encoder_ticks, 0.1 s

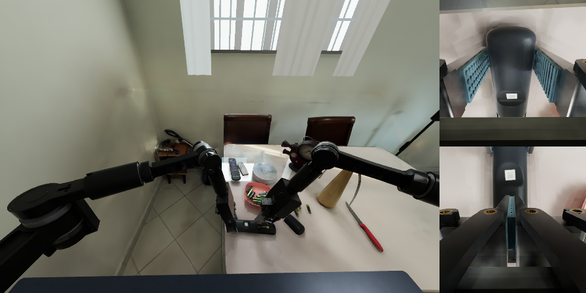R joints -3 32 -107 101 71 -38, 404 -166 55, 2 36 -93, 100 -8 -1, 0. L joints 4 94 -61 85 -75 30, 408 -72 18, -3 -26 -96, 100 -8 -1, 46. Torso joints 189. Base. Camera 101 0 623, 82 -2 -57, -2 -100 1
2014,2416,826,3195,2861,1613,0,2089,3121,1356,3020,1190,2391,46,189,0,0,2048

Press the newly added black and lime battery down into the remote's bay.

2010,2416,826,3192,2859,1613,0,2089,3121,1356,3020,1190,2391,30,189,0,0,2048
